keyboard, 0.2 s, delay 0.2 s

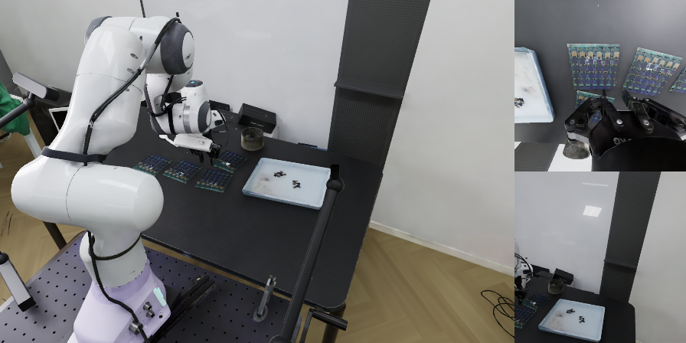R -206 813 1068, 3 99 11, -95 0 31, 41. Camera 862, -1 63 78, 100 1 0

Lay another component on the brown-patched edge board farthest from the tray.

> d54 s11 i1 q1
